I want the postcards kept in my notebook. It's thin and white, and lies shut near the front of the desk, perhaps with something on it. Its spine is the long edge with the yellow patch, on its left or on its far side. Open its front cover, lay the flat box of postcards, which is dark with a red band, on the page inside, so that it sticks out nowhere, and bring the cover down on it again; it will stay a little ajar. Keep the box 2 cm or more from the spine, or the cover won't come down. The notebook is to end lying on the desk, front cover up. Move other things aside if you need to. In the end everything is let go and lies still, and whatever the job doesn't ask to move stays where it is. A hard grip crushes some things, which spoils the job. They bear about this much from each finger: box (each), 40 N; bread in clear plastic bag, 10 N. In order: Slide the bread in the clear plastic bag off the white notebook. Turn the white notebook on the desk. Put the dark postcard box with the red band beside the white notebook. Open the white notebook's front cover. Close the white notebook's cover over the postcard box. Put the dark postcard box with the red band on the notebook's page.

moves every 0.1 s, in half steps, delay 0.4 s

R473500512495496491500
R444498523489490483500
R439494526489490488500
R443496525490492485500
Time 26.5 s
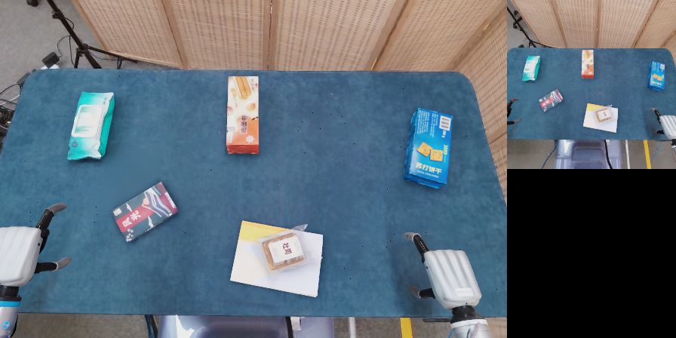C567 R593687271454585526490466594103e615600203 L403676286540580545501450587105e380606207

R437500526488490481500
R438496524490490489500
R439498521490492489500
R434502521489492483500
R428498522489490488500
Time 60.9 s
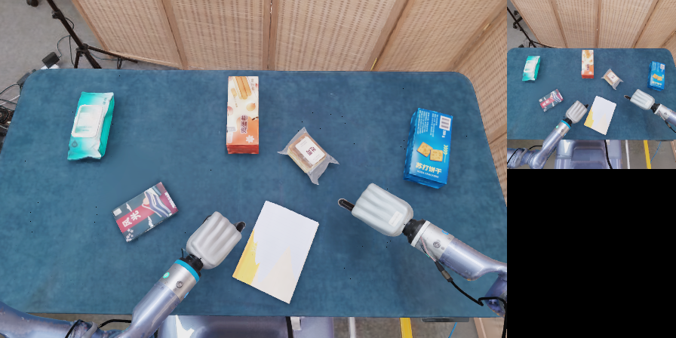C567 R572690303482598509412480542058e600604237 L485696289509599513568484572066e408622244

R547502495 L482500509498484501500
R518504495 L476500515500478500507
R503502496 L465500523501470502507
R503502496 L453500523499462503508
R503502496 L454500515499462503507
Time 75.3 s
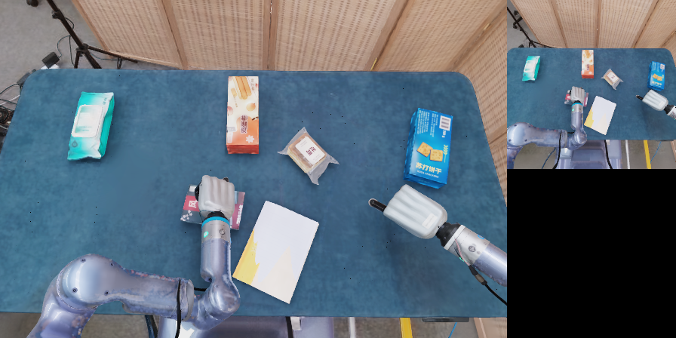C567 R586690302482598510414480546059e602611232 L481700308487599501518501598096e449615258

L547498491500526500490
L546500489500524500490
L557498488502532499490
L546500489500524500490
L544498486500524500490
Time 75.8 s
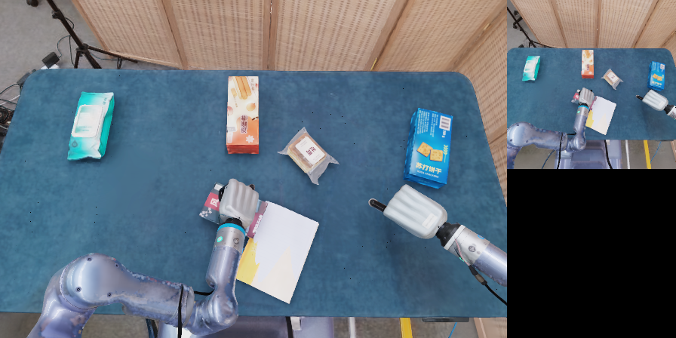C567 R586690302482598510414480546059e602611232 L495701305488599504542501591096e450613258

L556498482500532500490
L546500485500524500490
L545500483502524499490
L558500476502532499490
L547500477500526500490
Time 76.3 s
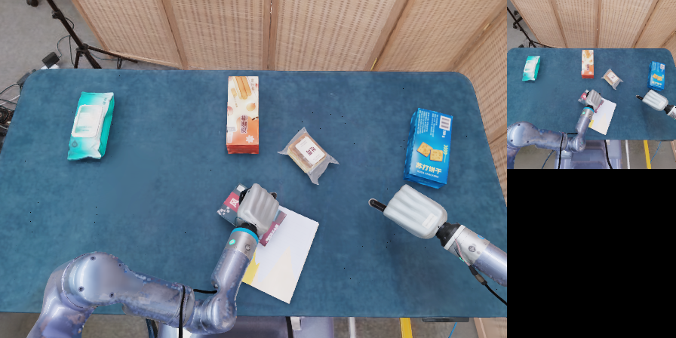C567 R586690302482598510414480546059e602611232 L508701302489599507563501578096e452611259

L543500479500524500490
L552500475500530500490
L544500477500524500490
L541500476501524502490
L554500469500530500490
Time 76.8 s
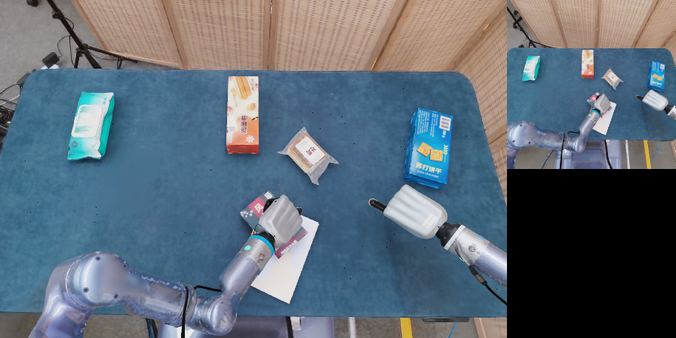C567 R586690302482598510414480546059e602611232 L519701297491599510578500562096e453610259

L545500469500526500490
L543500470502524499490
L553502463500530500490
L545502465500526500490
L544500468500526500490
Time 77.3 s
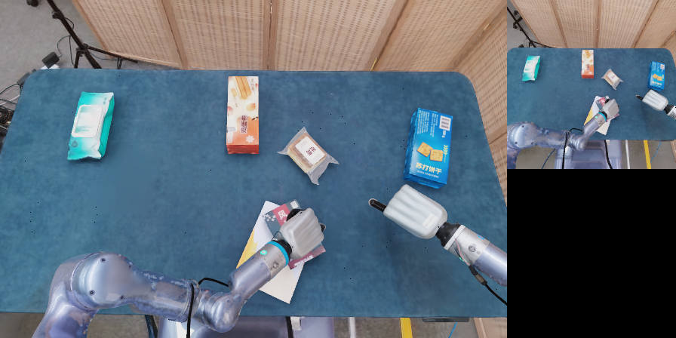C567 R586690302482598510414480546059e602611232 L531701289494599512591501542096e456609259

L553502463500530500490
L545502465500526500490
L544502463500526500490
L552502461500530500490e518510491
L541502467501524502490e516510492
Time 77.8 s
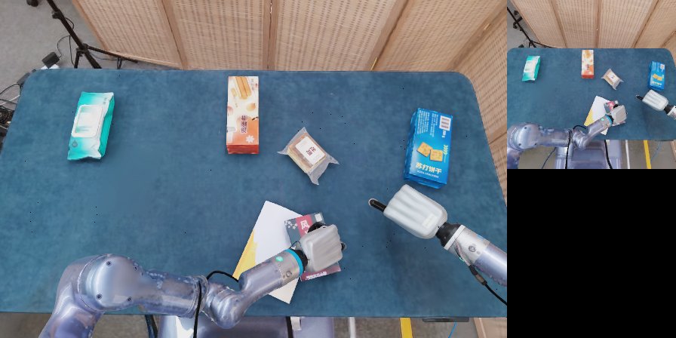C567 R586690302482598510414480546059e602611232 L544701281497599513598500519096e458610258

L540506470504524503490
L544508468500524500490
L537512471502522499490
L523512483503516501490e528500490
L516514492505512502490e540486490
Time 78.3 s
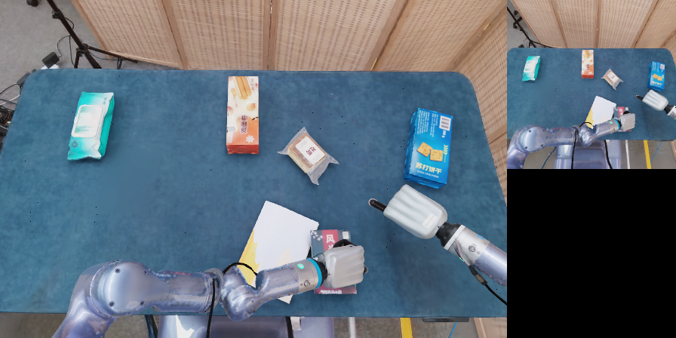C567 R586690302482598510414480546059e602611232 L555701273500599513600500497096e461613256

L517514493507510501490
L514516493504506500490
L512514489502506499490
L511512492
L509510495
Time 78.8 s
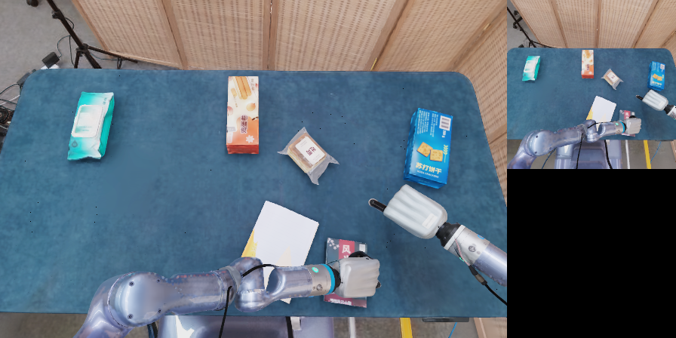C567 R586690302482598510414480546059e602611232 L561705268501599513599501485096e466617253

L504512495
L503514496
L501512497e513500491
L501504497e512496496
L500502496
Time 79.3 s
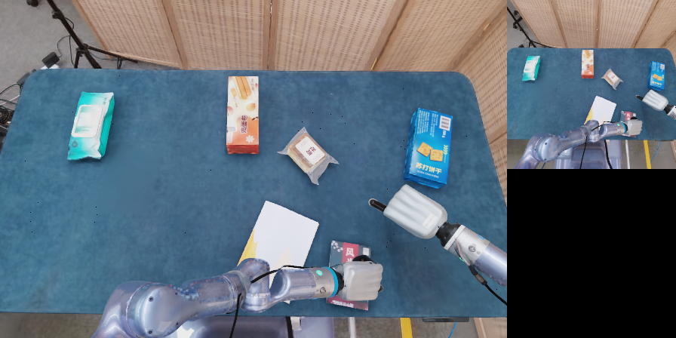C567 R586690302482598510414480546059e602611232 L563708267502599514599500483096e470618250

L500500500
L500500500
hold
hold
hold
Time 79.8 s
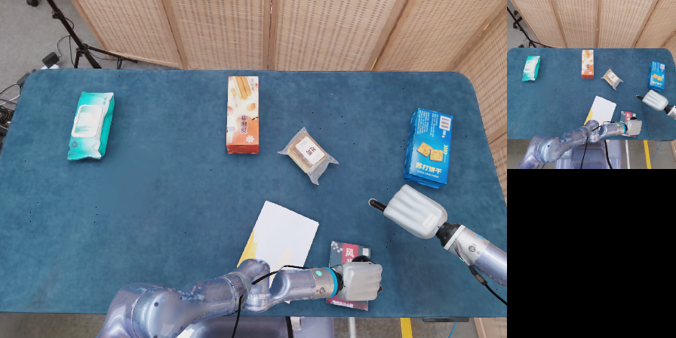C567 R586690302482598510414480546059e602611232 L563709267502599514599500483096e471618249

hold
L500500500500500500514
L500500500500500500512
L500500500500500500511
hold
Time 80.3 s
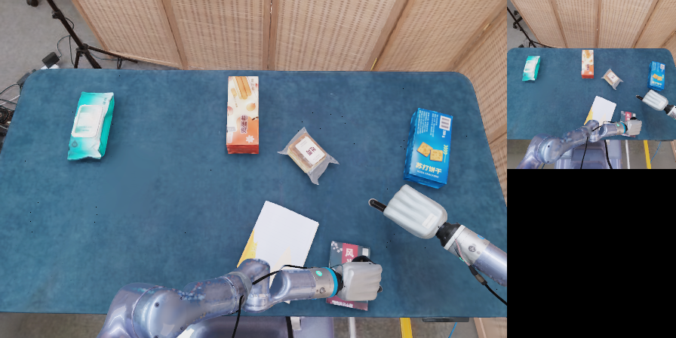C567 R586690302482598510414480546059e602611232 L563709267502599514599500483096e471618249

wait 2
L500482500
L500464500
L473446512490488498500
L444438523484478499500
L429460533477472499495
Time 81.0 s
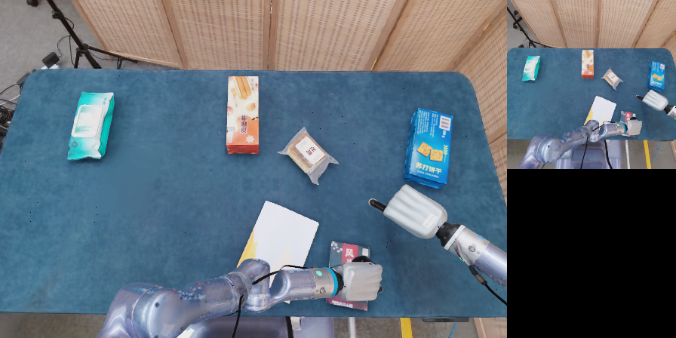C567 R586690302482598510414480546059e602611232 L563708266502599515598501482098e468617251

L429486528472470499495
L442500526485480501500e465476516
L447500528487482500492
L440500532485480501493
L443502530487482500500
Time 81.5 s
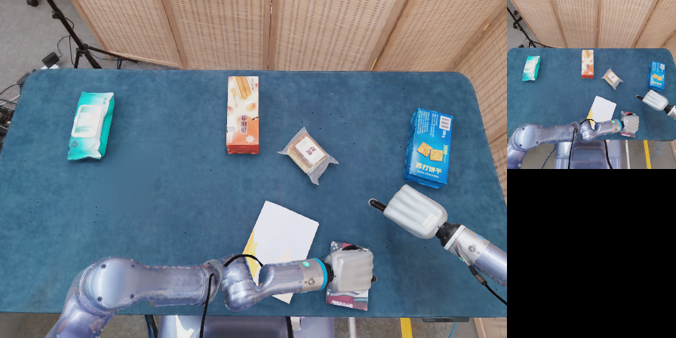C567 R586690302482598510414480546059e602611232 L552697271501600503600499497098e455611258

L444502527487482500493
L443504525487482500493
L447504528487482500500
L467502515492490502500
L474500511494494501492
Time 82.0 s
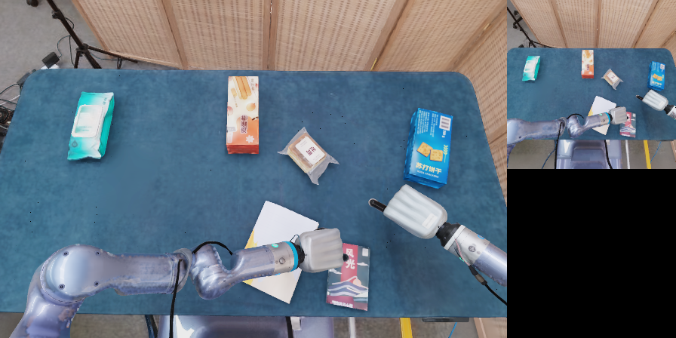C567 R586690302482598510414480546059e602611232 L539697277502600491599499512086e445608260

L474502511493492499492
L472504515496490500500
L476502510496492500500
L483500507496496500500
L484500508496496500500
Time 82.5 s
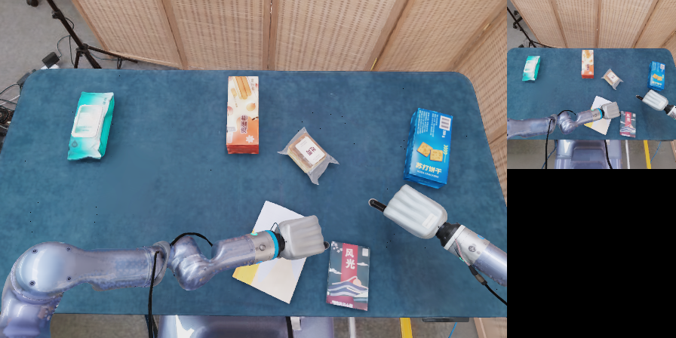C567 R586690302482598510414480546059e602611232 L530698282503599484597501523074e438608261

L484502508496496500500
L484502508496494502500
L483502507498494501500e495492503
L493498504
L496500502
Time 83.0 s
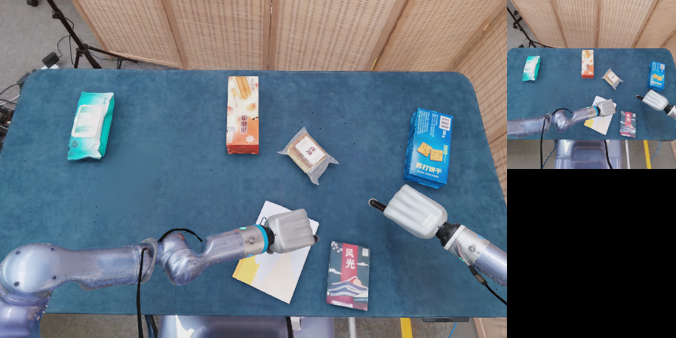C567 R586690302482598510414480546059e602611232 L525698284504598480596502527074e434608260

hold
hold
hold
hold
R473506492501504502500 L483502507496496500496
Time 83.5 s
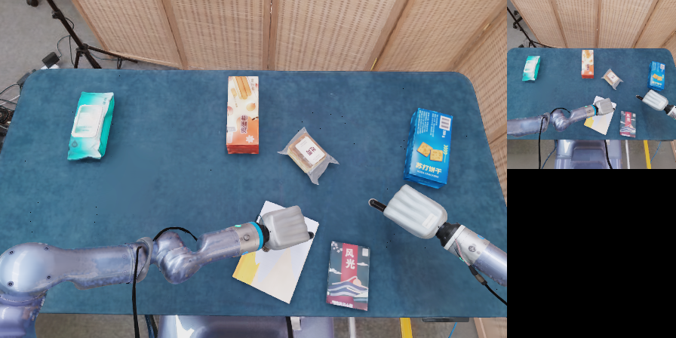C567 R586690302482598510414480546059e602610232 L523698285504598480596503529074e431608260

R443510483502506504500 L468502512491492500500
R431510480498508505500 L459504517491488500500
R435508484498508505505 L460502519493488499495
R434510483498508505505 L461502516491490500495
R437510484499508503500 L463504515491490500500
R437510484499508503500 L460506514491488500496e470510486
R433510484500508504500 L462506513491488500495e472510485
R433512481498508505500 L463502515491488500500
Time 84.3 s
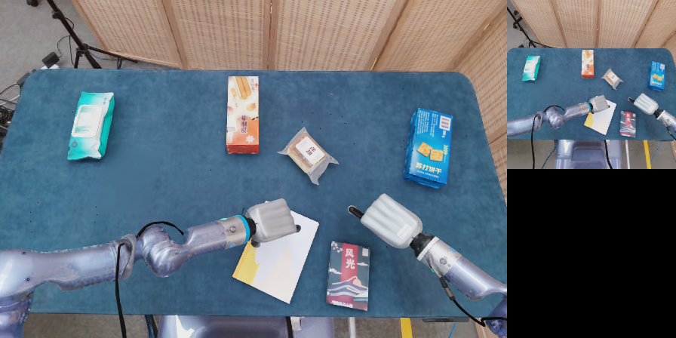C567 R570693297481597512417477551059e603605233 L515698289506596473593505537065e425611257

R434516478497508506500 L464508517494490501500
R435516480498508505500 L465514514494492501500
R440514480498508505500 L469516510493492499500
R461508487497506504500 L481510503495494498500
R472512490497504504505 L486508503496496500495
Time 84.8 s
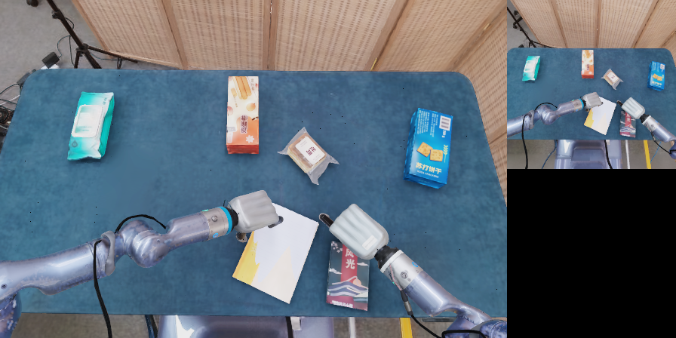C567 R554696293480597513421476556059e603606233 L506699293508594467589508545060e418615254

R474514493499504503505 L488510504496496500495
R473516492 L487510505496496500500
R478512493 L490508503
R483510493500504500500 L492506502497496499500
R486508496 L496506500
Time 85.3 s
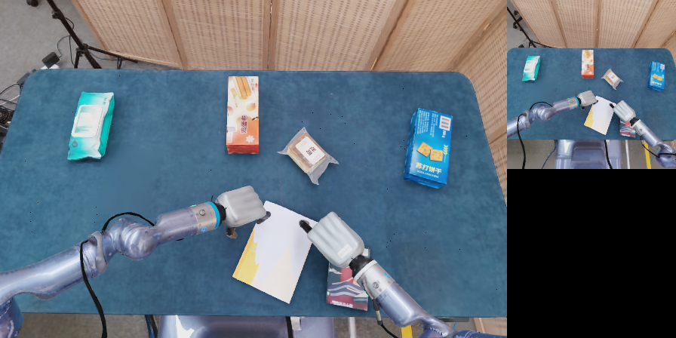C567 R543699289478597514423474559061e601612232 L500702295509593465587510549055e415619250

R486508496 L494504501
R489506497 L496504502
R491506496499502503500 L496504500497498499500
R491506496 L496504500
R495506498 L496504500
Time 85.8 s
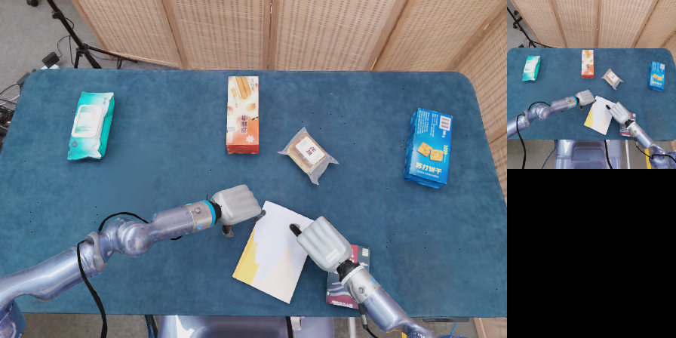C567 R539702288478596514425474560061e599617232 L498704296510593463586511550055e414621249

hold
hold
hold
hold
R500504500 L502504499
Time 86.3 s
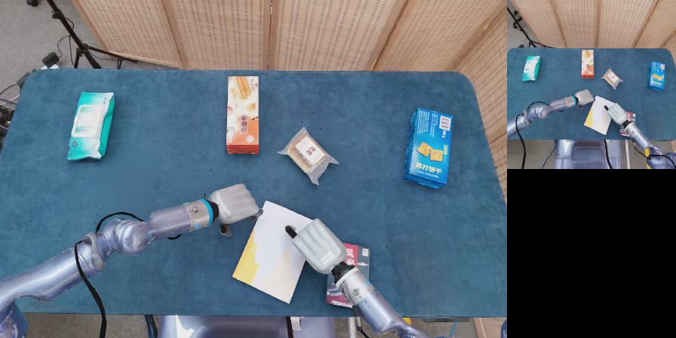C567 R537703287477596514425473561061e599619231 L497705296510592463586511551054e414623248

R500510500 L500510500
R500512500 L500512500
R499510498 L502510499
R499510498 L502510499
R499510498 L501510497
R499510498 L501510497
R499510498 L502508499
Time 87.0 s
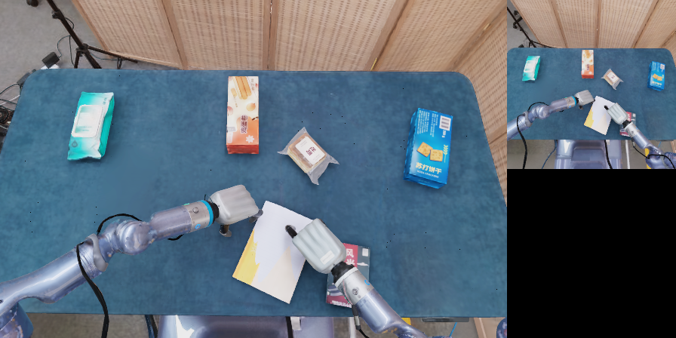C567 R537705288477596514426473561061e598620231 L497707296510592463586511551054e415625247

R499510498 L500508500
R500500500 L500500500
R500500500500500500500 L500500500
hold
hold
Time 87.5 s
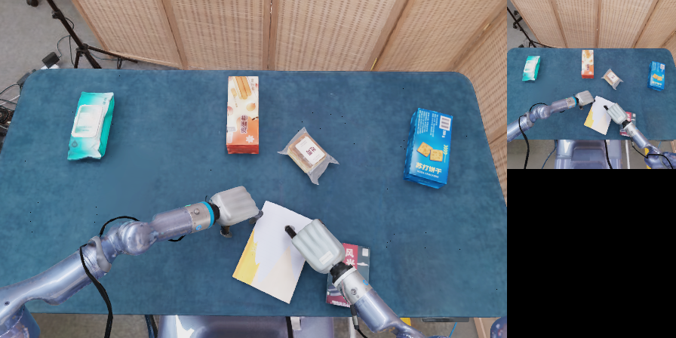C567 R537706288476596515426472561061e597622231 L497708296511592463586511551054e416626246

hold
L500504500
L500506500
L500500500
L500500500
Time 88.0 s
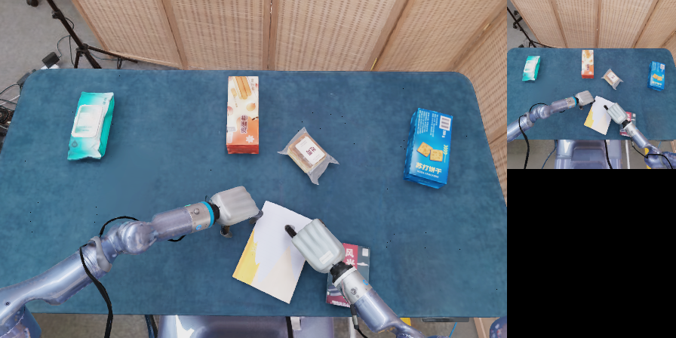C567 R537706288476596515426472561061e597622231 L497708296511592462585511551054e416627246

L500498500
L500498500
hold
R500502500 L505496497
R500504500 L512494493
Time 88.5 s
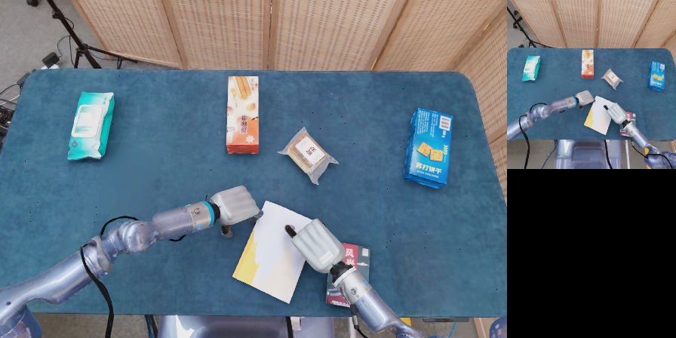C567 R537706288476596515426472561061e597622231 L497709297511592462585511551053e416627246

R500504500 L517496493
R501504497 L515498494
R501504497 L513498495
R501504497 L516498492
R499504498 L519498488
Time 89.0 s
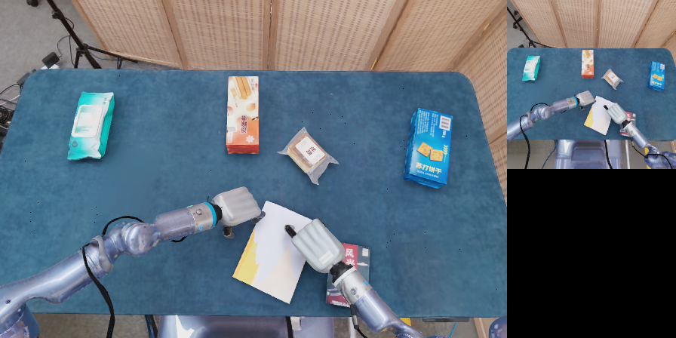C567 R537706288476596516426471561061e597622231 L499708296511592462585511551053e416625247

R499504498 L516498487
R499504498 L518496483
R499504498 L520496483
R499504498 L520496483
R499504498 L520496483
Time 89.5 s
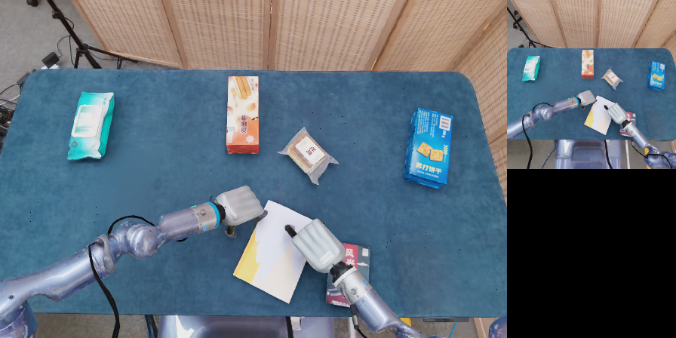C567 R537706288476596516426471561061e597622231 L500708297510593464585511552053e417623249

R499504498 L517498482
R499504498 L517498482496504497500
R499504498 L517498482495504496500
R499504498 L517498482495502496500
R499504498 L517498480495500496500
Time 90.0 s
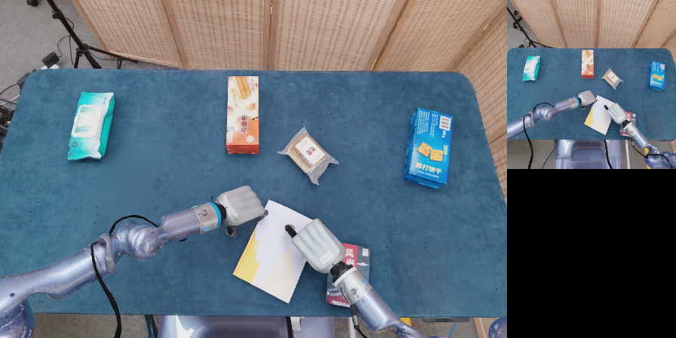C567 R537706288476596516426471561061e597622231 L500708297510593464585511552053e417622250

R499504498 L517498480
R499504498 L517498482
R499504498 L517498482496504497500
R499500498503500510500 L517498482496504497500
R499496498506500520500 L517498480495504498500
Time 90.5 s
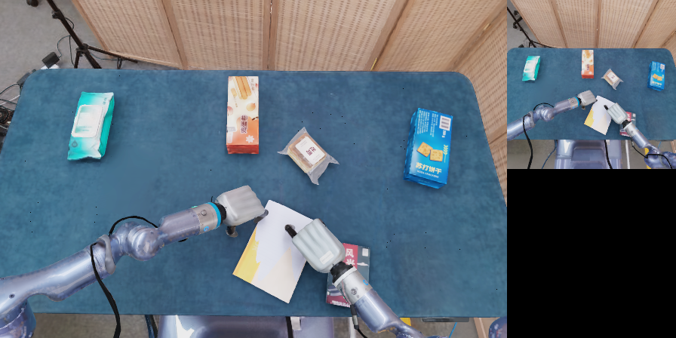C567 R537706288476596516426471561061e597623230 L500708297511593465584510553053e417623249

R498494496509498522500 L515500481495504498500
R500492496510498524500 L515500481496504497500
R498492496510498519500 L515500481
R498490496507498514500 L513500482
R496490497507498512500 L513500482
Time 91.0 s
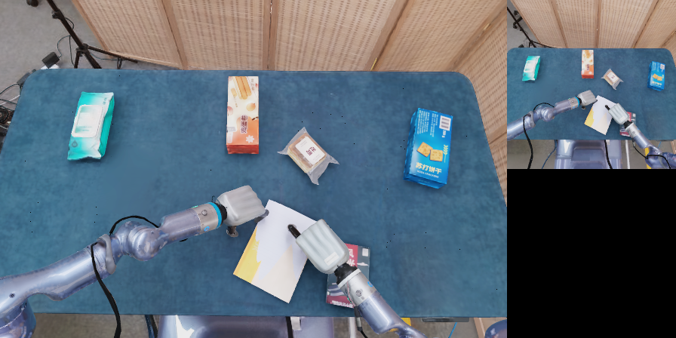C567 R538705288465592520430461560062e596626228 L501707297510593465585511552053e417622250

R496488497506500511500 L509502484
R495484496507500512492 L508502485
R495480496507498514492 L508502485
R495478496507498514488 L508502485
R495476496507498514491 L506502486
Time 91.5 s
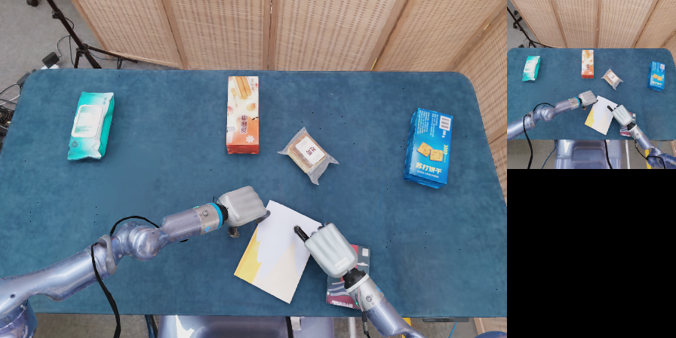C567 R539704288454585525436449558062e594632224 L502707296511593465585510551053e418623249

R492474498507498514487 L508502485
R491478496507498512491 L508502485
R488482495506498511485 L508504485
R486484494506498511489 L508504485
R487488498506500511484 L508504485
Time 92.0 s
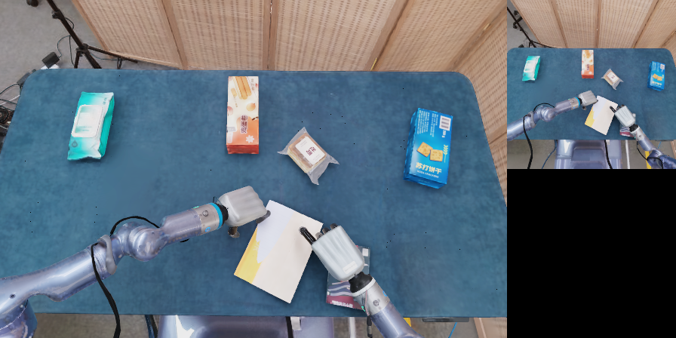C567 R540700287445579529442440555044e592636221 L502707296511593465585510552053e418623249

R496490502505500509489 L502504487
R490488503503500505493 L502504487
R486484507 L502504490
R472476515499500494506 L500504491
R465466523494500485508 L500504491
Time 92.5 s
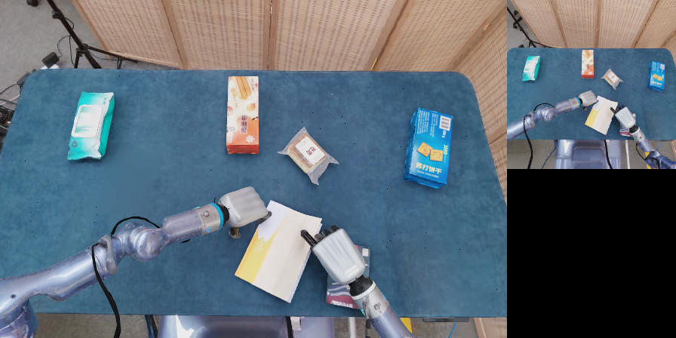C567 R538697286438572531448433552014e591638220 L503707296511593464585509551053e418623249

R476474515495500491500 L499504494
R492490506 L499504494
L501504493
L501504493
L499504494
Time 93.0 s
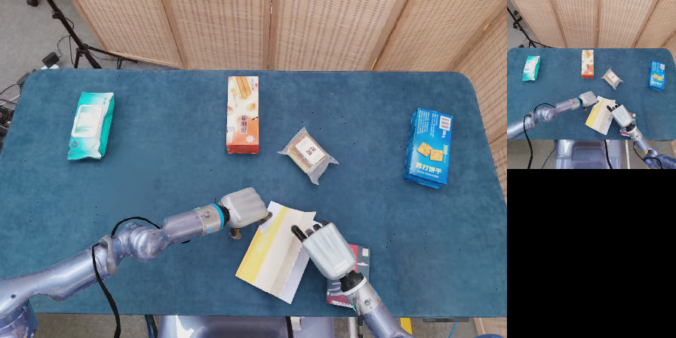C567 R532692288442576530444437553011e593633223 L503707295511593464586509551053e418623249

L499504494
L499504494
L501504493
L494478497504512503500
L485452501511524503500
R492486506500496496518 L469436510513522500506
R483472511498494492518 L454438511511516499506
R481464515497494490511 L448442509509516500500
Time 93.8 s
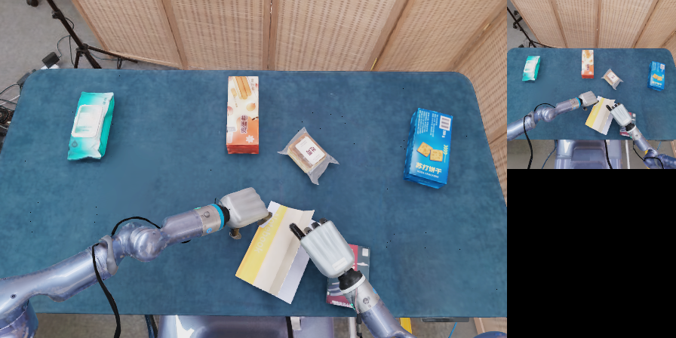C567 R532692289443576530444437554011e594631225 L503706294508593464588510547053e416622249

R489478508499498494500 L466460509507508501500
R490484507499498494509 L475464491504506500505
R486486507498496492509 L475460475507512501505
R482478509498496492511 L468452474510514502507
R482480509498496492509 L468452474510514502506
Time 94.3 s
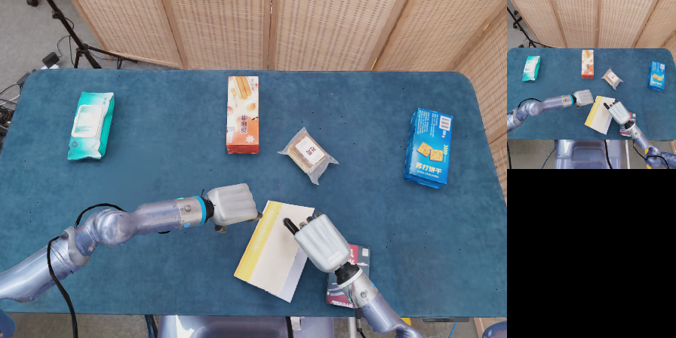C567 R528686291446579528439440552025e596625229 L494692296503596472594507533053e408619246

R481482510497496490508 L474448468510514502510
R479482511497494490506 L480444463510516502509
R479482511497494490500 L485442458512516501506
R489490508498496492500 L489462474507510501500
R484492508498496492500 L504466473507512501509
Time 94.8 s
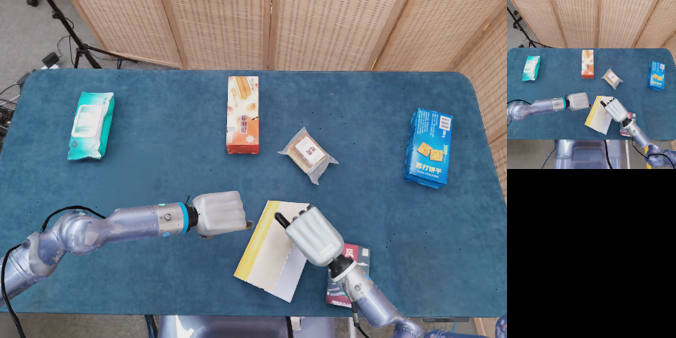C567 R524682293452584525433446551036e597618233 L488681287499598479598506521058e399612242

R480490509499496489500 L520456465512516501509
R473484510497494490500 L526452459513518502506
R474488511496494488500 L541468471514520501500
R473490514498494488500 L559484478514522501500
R476492510497496490500 L558492481512518501500
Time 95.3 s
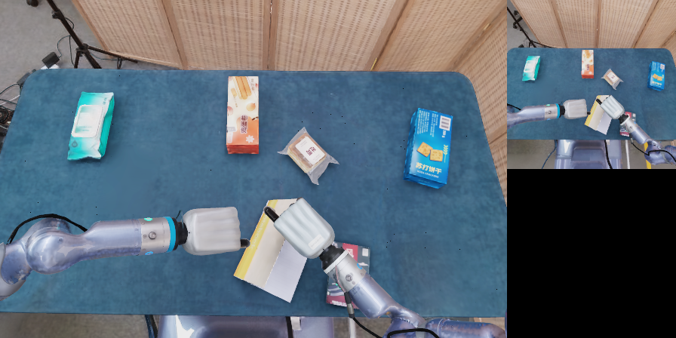C567 R519679295458588521426453549037e596612238 L488670277496599487600505508066e395605240

R473492512498494488500 L539522488512516501493
R465492516496492484500 L522554495512514501493
R474494511497496490500 L507564496503508501482
R491498505 L498556501499500498484
R505478497500500500511 L496532502497498499482
